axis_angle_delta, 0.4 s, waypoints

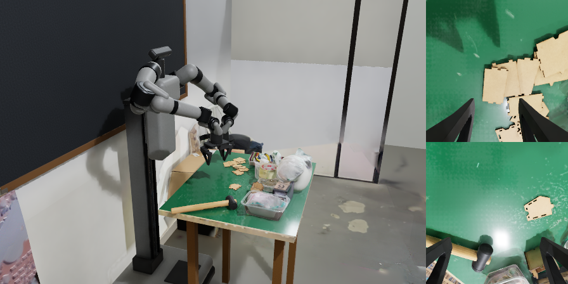R 335 -135 154, 0 0 -100, 55 84 0, 89. L 280 170 66, 6 13 -99, 82 56 12, 43. Camera 873 -1652 832, -32 88 -34, 94 34 0

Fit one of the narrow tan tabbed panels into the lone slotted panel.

right position: 0.9 0.7 0.3; rotation: -0.05 -0.01 1.00 8.5; gripper: 8.9
left position: 0.2 -0.5 -0.7; rotation: 0.09 -0.18 -0.98 5.6; gripper: 4.4
